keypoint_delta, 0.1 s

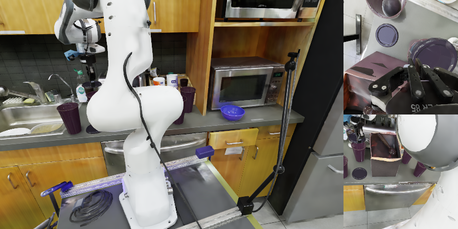R -433 336 974, -2 100 -4, -50 2 87, 10. Camera 710, 0 48 88, 100 0 0

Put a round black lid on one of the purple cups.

R495503505499501517509500500
